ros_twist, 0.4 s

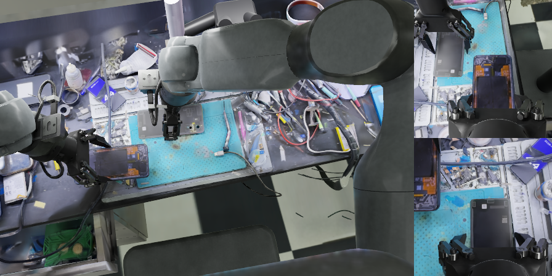R 495 28 11, 4 21 -98, 100 -6 3, 89. L 394 160 78, -3 -42 -91, -100 5 1, 77. Camera 114 -9 958, 32 -6 -94, -17 -98 0

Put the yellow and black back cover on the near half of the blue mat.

right_twist: {linear: {x: 0.003, y: 0.001, z: 0.000}, angular: {x: 0.00, y: 0.01, z: 0.00}}
right_gripper: {position: 0.073}
left_twist: {linear: {x: 0.000, y: 0.000, z: 0.000}, angular: {x: 0.00, y: 0.00, z: 0.00}}
left_gripper: {position: 0.036}
